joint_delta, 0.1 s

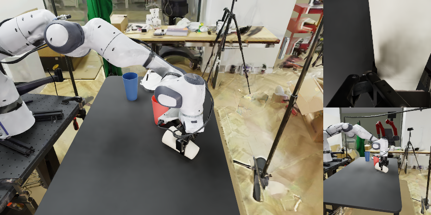R joints 20 70 -29 -63 36 125 18, 762 26 29, 0 0 -100, 52 85 0, 66. Camera 744 -618 717, -12 79 -60, 99 15 1

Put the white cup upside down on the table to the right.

R483438508449521493415460
